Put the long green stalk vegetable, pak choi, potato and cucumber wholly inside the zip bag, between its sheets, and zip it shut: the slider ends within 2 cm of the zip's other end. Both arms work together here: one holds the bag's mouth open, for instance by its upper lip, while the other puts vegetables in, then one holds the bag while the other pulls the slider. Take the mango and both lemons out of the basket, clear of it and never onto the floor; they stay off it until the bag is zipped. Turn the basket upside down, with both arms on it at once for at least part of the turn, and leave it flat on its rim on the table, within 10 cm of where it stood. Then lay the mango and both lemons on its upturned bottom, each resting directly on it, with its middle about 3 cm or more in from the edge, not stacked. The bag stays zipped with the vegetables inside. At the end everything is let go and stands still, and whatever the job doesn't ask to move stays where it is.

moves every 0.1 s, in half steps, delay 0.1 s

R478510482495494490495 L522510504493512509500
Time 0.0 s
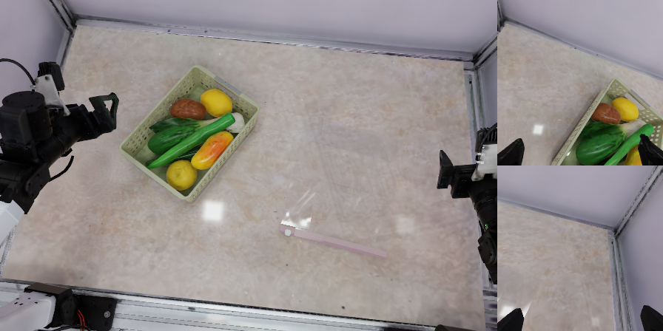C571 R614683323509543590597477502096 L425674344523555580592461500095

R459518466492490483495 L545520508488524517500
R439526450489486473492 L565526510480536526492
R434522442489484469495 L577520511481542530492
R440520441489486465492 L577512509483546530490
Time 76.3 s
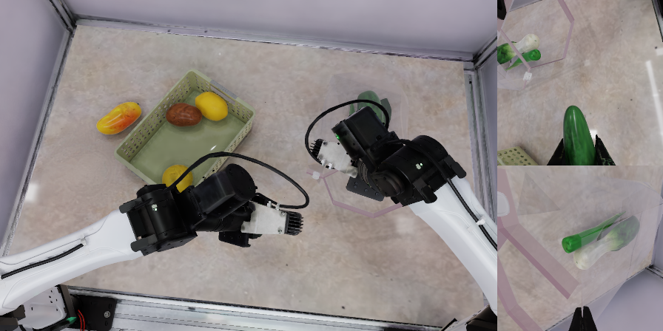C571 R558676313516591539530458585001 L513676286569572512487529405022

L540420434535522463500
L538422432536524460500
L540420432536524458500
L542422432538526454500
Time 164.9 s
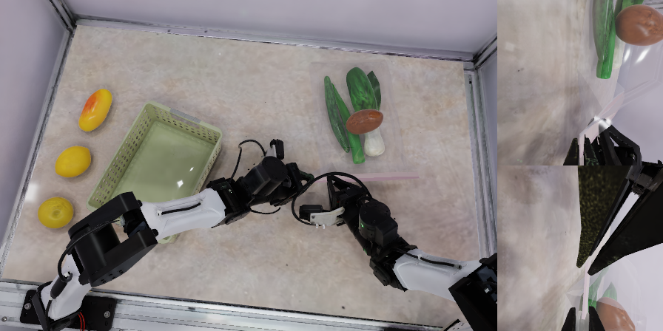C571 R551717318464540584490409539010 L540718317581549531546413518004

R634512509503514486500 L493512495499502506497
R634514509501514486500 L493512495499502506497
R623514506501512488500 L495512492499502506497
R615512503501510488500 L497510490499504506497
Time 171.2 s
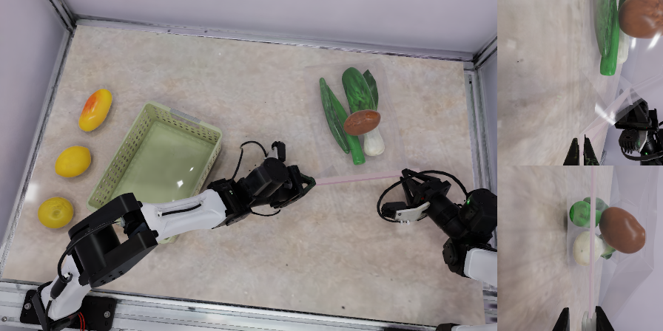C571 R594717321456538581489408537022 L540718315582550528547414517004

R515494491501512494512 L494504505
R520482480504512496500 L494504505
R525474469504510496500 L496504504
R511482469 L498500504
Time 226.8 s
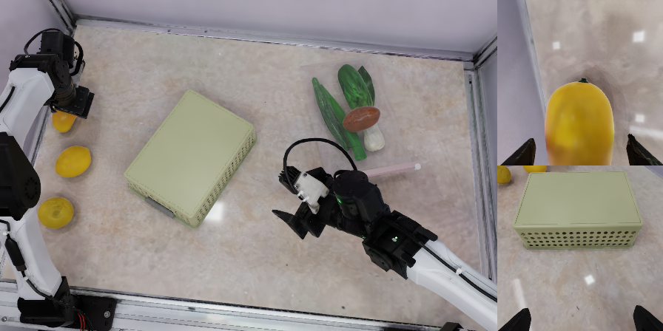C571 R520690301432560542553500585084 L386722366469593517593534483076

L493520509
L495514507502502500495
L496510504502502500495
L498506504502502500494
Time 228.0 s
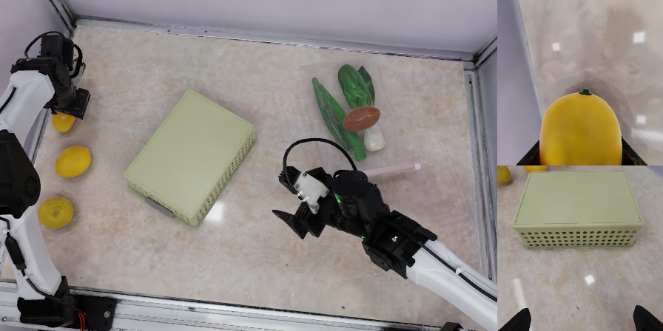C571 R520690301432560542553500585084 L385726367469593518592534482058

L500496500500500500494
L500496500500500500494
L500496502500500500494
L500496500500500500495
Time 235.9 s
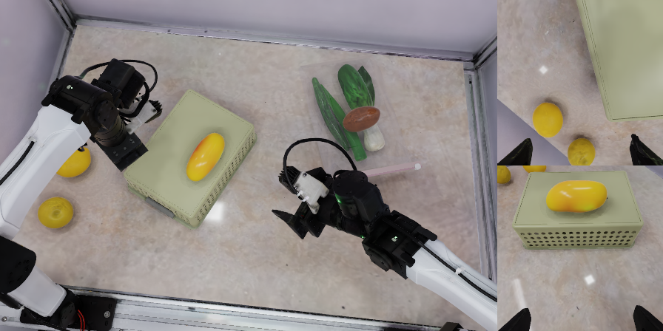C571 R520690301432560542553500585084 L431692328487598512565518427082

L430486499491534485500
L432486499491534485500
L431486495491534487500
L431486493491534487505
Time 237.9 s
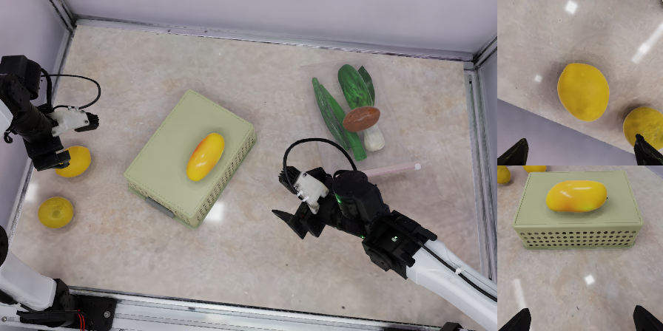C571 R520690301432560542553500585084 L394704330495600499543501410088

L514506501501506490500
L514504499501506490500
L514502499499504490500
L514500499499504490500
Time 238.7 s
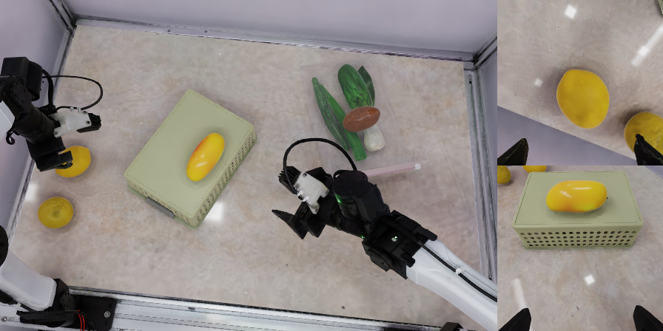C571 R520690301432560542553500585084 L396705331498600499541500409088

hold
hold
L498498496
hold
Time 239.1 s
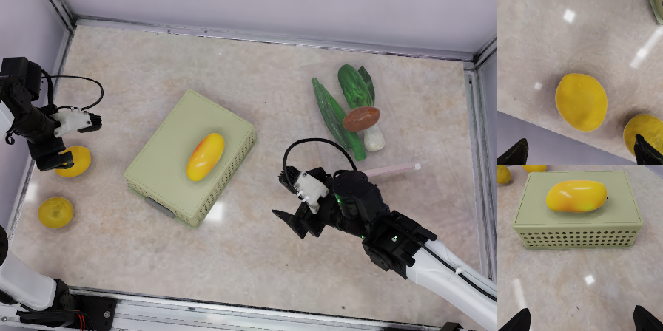C571 R520690301432560542553500585084 L396705330501600499540499409088

hold
hold
hold
hold
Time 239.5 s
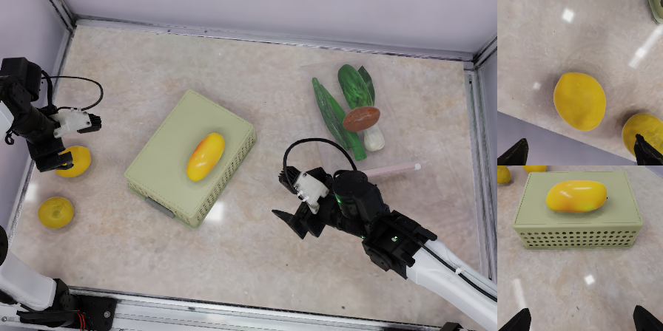C571 R520690301432560542553500585084 L396705330501600499540499409088

hold
L496510500500486502500
L494520499500472502500
L492532497500458502500
L490544497500450502500
L488552499502452502500
L488556505504454504500
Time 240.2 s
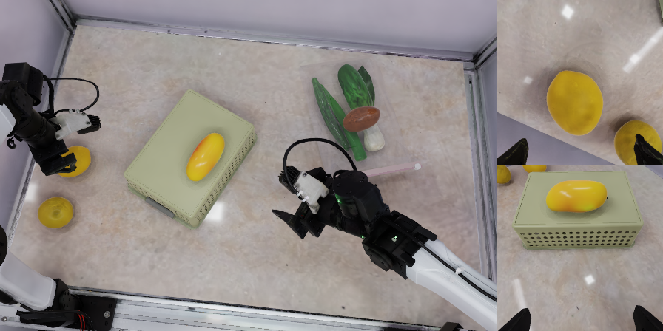C571 R520690301432560542553500585084 L396709328501600497554497416088

L491558509506466503500
L495556513506478503500
L495550515506486503500
L495544513506490503500
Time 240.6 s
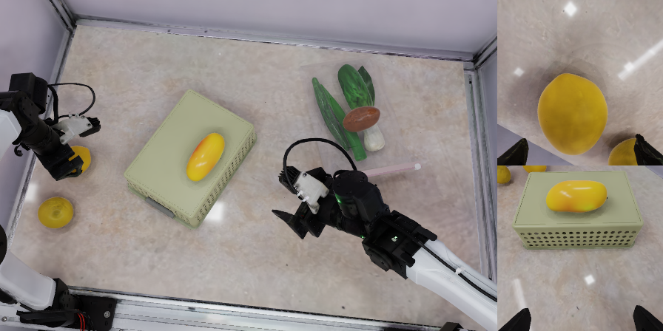C571 R520690301432560542553500585084 L395716327501600497565497424088

L495536511504492504500
L495532509504494502500
L495530509504494502500
L497532506502496502500
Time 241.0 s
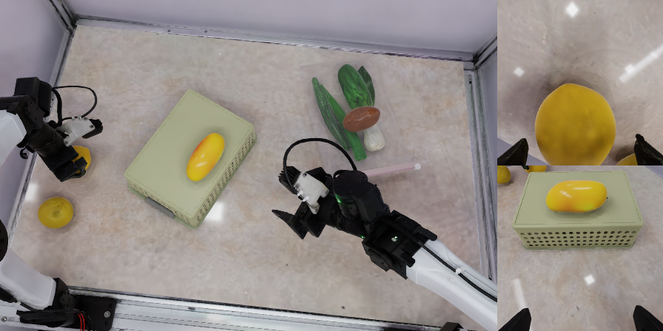C571 R520690301432560542553500585084 L395720328501600498566498425088

L498532504
L499526506
L498520504502496502495
L498514504502496502495
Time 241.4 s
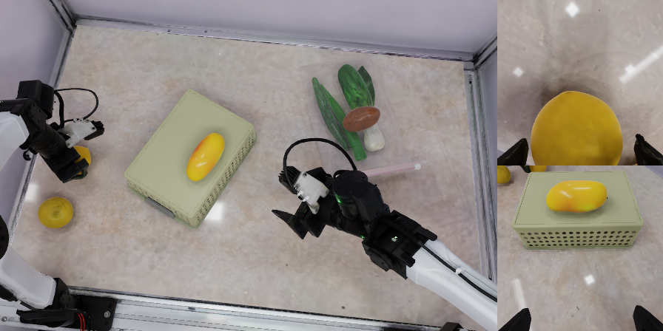C571 R520690301432560542553500585083 L395723328501600498566498425088

L498512502502496502494
L498512500502496502494
L498512500502496502494
L498510500502496502494
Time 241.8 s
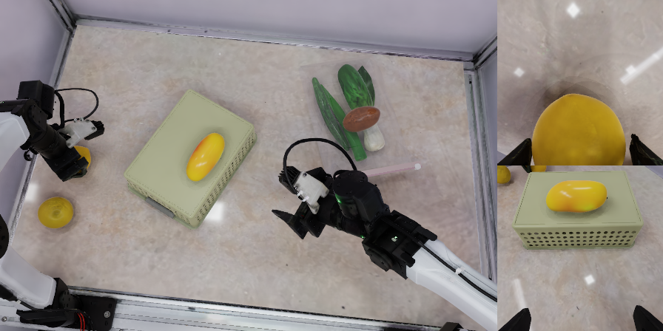C571 R520690301432560542553500585083 L395724329501600498566498425079

L498504504502498502494
L498502504502498502494
L498500502500500502494
L498500500500500502494
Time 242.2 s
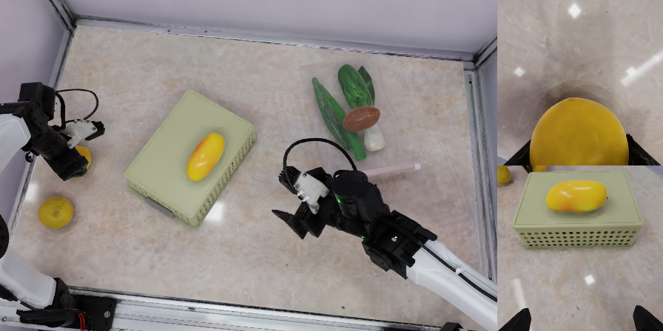C571 R520690301432560542553500585083 L395725329501600499568499426071

L500500498498500502494
L500500498498500502494
L500500498498500500494
L500500498498500500494
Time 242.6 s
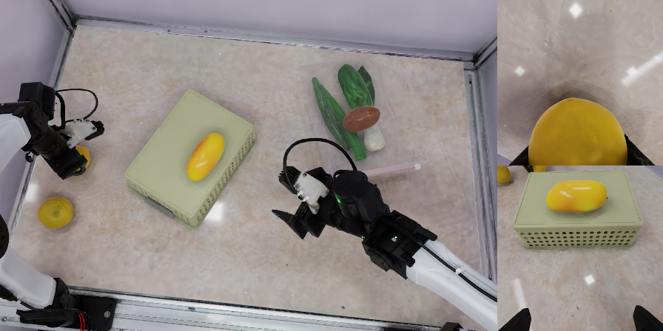C571 R520690301432560542553500585083 L394725329500600499568500427065

L500500498500500500494
L502498498500502500495
L500498498500500500507
hold
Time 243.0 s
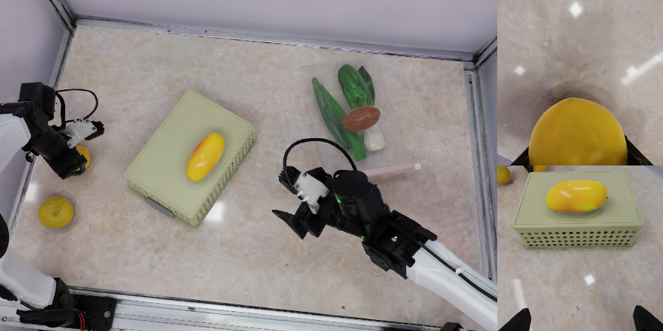C571 R520690301432560542553500585083 L394725329500600499568500427064

hold
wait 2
L500452498
L500406498500498500500
L500362500
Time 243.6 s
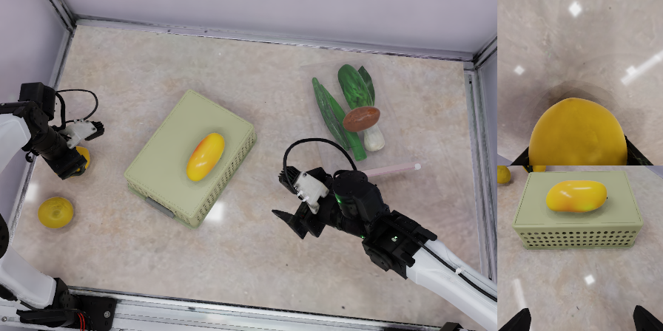C571 R520690301432560542553500585083 L394724328500600498568498427064

L501330506504494500500
L514338497504492500500
L526362481498492498500
L553406469492490499500
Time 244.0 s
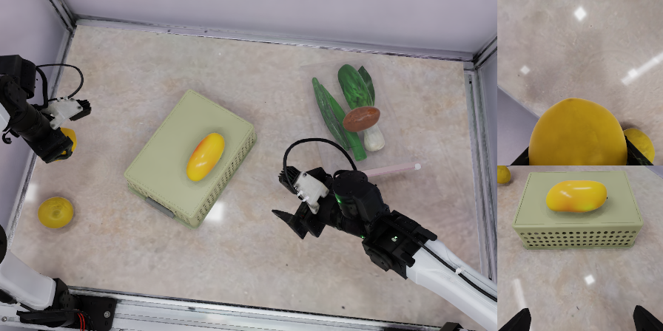C571 R520690301432560542553500585083 L394703332499600502570502428064

L575434469492490499500
L592460473496488498500
L593472481500486500500
L589474489504484500500
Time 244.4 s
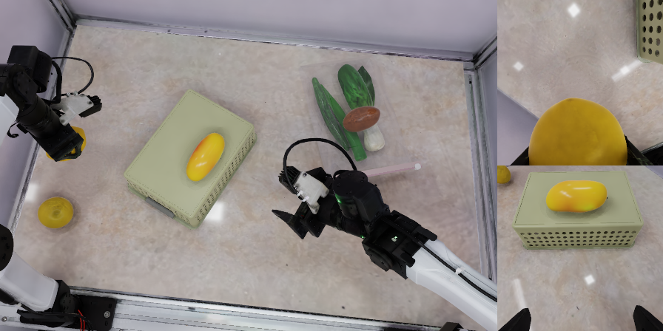C571 R520690301432560542553500585083 L405696329499600497571498430064

L588474494506482499500
L590474495506482499500
L590474497508482499500
L590478499506482499500
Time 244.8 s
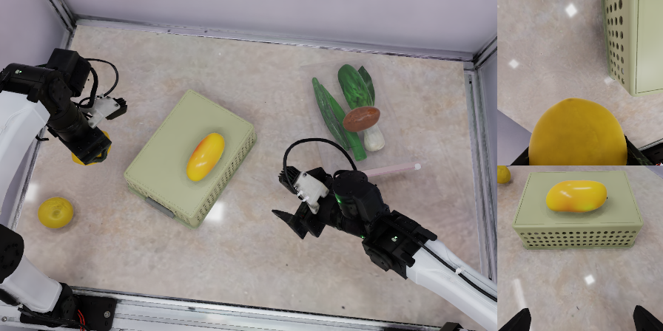C571 R520690301432560542553500585083 L419695327499600497574499433064

L590486499504480500500
L591490501502480500500
L590494499502480500500
L590494499504482498500
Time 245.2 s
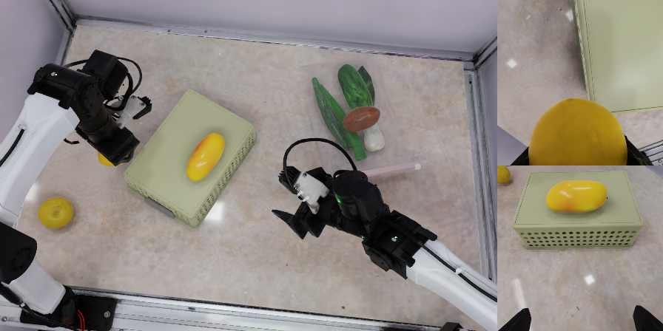C571 R520690301432560542553500585083 L433693326499600498578500437064

L592492499506482497500
L590498499506482497500
L591504501504482498500
L562526502502486500500
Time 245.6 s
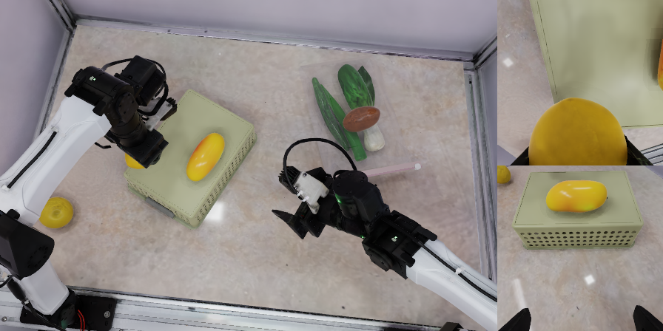C571 R520690301432560542553500585083 L446693325499600499581500441064

L539544506500488500500
L517548508502490500500
L509552509502494498500
L509536513504496498518
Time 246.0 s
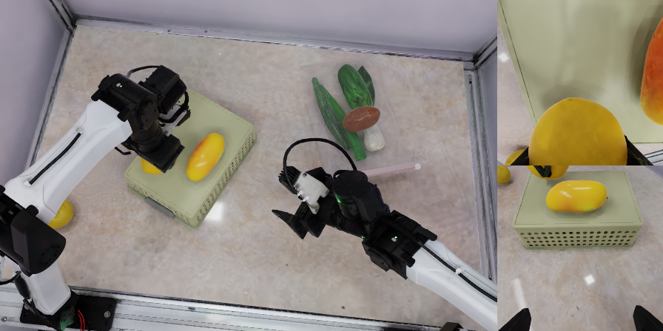C571 R520690301432560542553500585083 L452699323498600497584500445064

L511520515506498495518
L512506517506498495513
L509504513
L507504509
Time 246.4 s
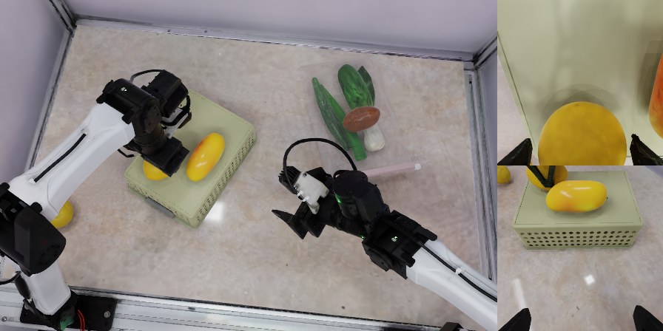C571 R520690301432560542553500585083 L453702323498600498584500446081

L507504509
L507460507506500495500
L505414508510500495500
L486398499511498493500
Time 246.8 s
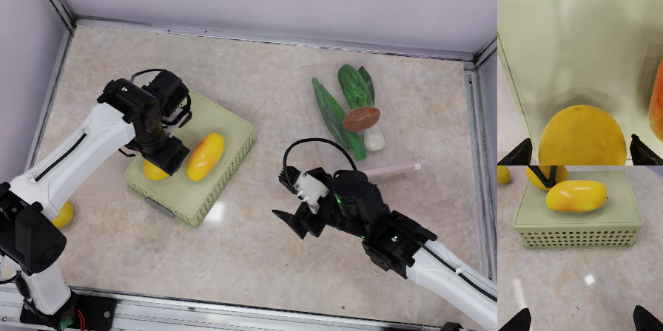C571 R520690301432560542553500585083 L453701324499600499584500446081

L464402485512496495500
L432444460502492500500
L413462452498490502500
L405478453496490502500
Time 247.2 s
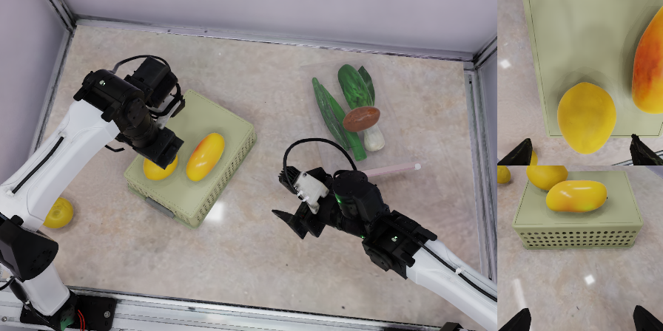C571 R520690301432560542553500585083 L450691324502600504586500448081

L407486457498492502500
L414490458502494500505
L416490462506496497505
L419488468512496495505
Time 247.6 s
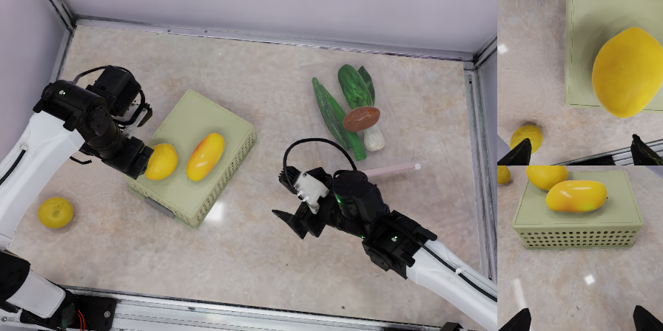C571 R520690301432560542553500585083 L436691317500600500590500456084

L421486471514498495500
L423490473514498495500
L425492473514500495500
L425496473512498495500
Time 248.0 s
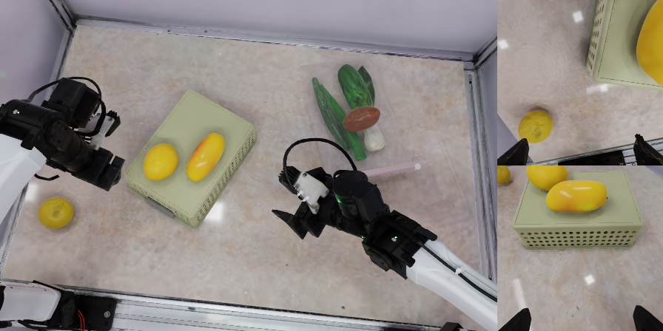C571 R520690301432560542553500585083 L422690312501600504593501462087

L425496471512500495500
L427496473512500495500
L429496471512502495500
L431496470511502493506
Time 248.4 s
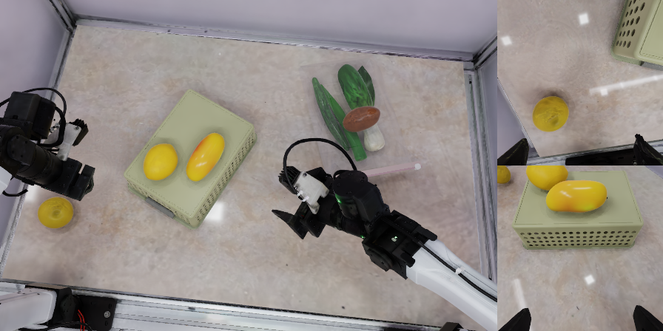C571 R520690301432560542553500585083 L410691308501600507595502468087

L433498470511502493506
L433502470511502493505
L435508472511504493500
L460506484509508493500
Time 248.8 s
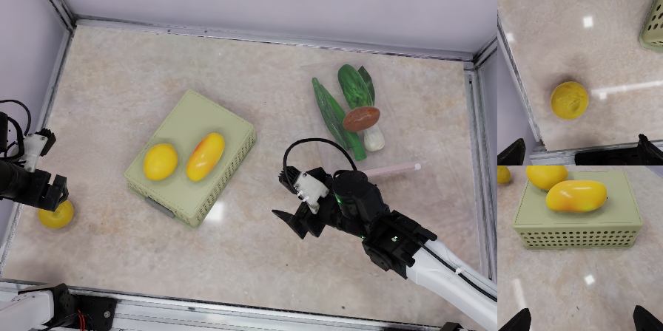C571 R520690301432560542553500585083 L395692302501599511597502476094

L475518490510510495500
L488528497510512495500
L487534495508510495500
L490532499510508495500
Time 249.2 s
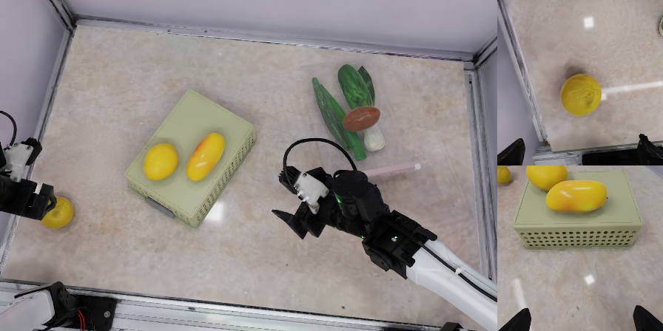C571 R520690301432560542553500585083 L389696299502599512597500477094

L499524508510508497500
L505520510510510497500
L507514511510508497500
L507512511510508497500
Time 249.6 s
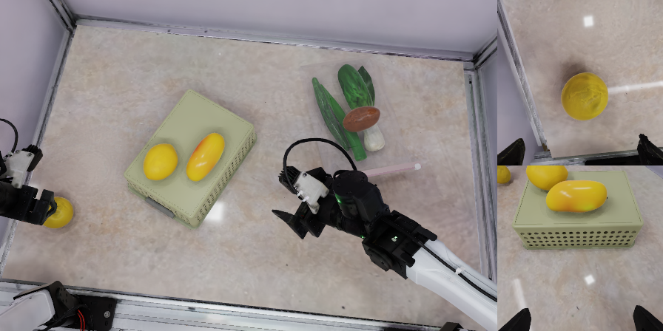C571 R520690301432560542553500585083 L387701298503599512597500476094

L509514509510506497500
L509514507508506495500
L509512507508506495500
L507504507508506495500
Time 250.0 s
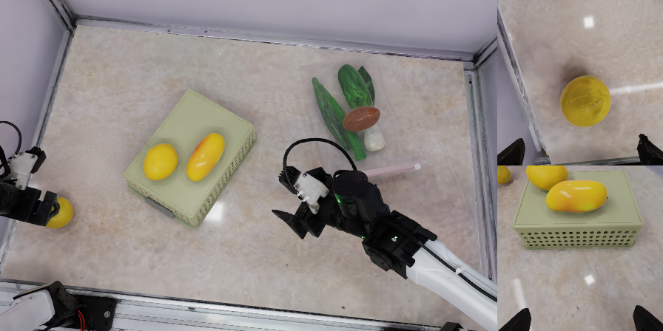C571 R520690301432560542553500585083 L387704298503599512597500476094

L507500507508506497500
L507496505506506497500
L508496503506506495500
L508496503506506495500
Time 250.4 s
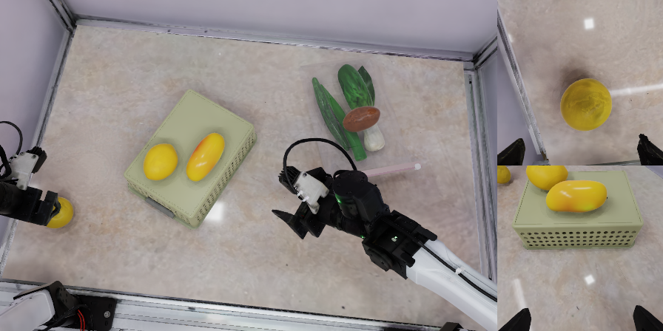C571 R520690301432560542553500585083 L387705299503599513597501476094

L508496503506506495500
L506496503506506497500
L504498502
hold
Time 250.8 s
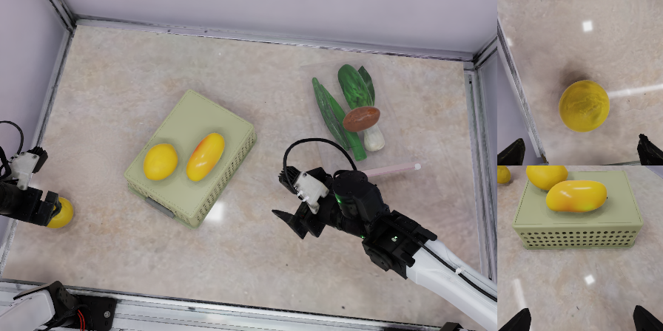C571 R520690301432560542553500585083 L388704299504599515596500474094

hold
hold
hold
L499522492
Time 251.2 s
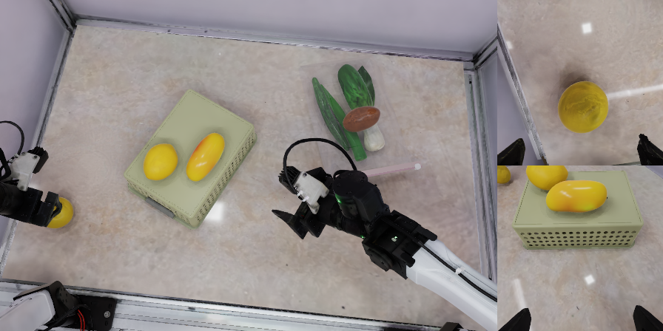C571 R520690301432560542553500585083 L388704299505599516596500472094

L500544484
L502560484
L501560494
L497538508
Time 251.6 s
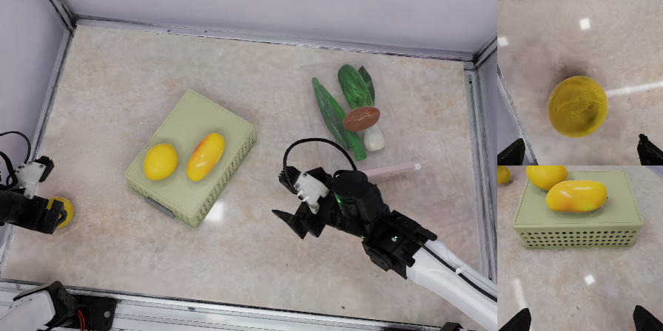C571 R520690301432560542553500585083 L389711295506599513596498473094

L496532517506500501500
L496530520
L498536516
L499528510
